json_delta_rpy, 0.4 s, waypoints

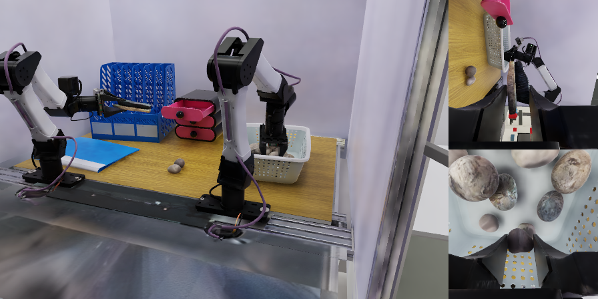R 255 -364 63, 32 7 -94, 21 -98 0, 38. L 248 187 207, 58 -82 -2, 2 -2 100, 32. Camera -763 -522 493, 89 28 -36, 31 -95 0

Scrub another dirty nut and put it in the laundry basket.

{"right": {"position": {"x": -1.4, "y": 0.5, "z": -0.4}, "rotation": {"roll": 0.1, "pitch": 0.4, "yaw": 0.0}, "grip": 0.00}, "left": {"position": {"x": 0.0, "y": 0.0, "z": -0.3}, "grip": 0.00}}
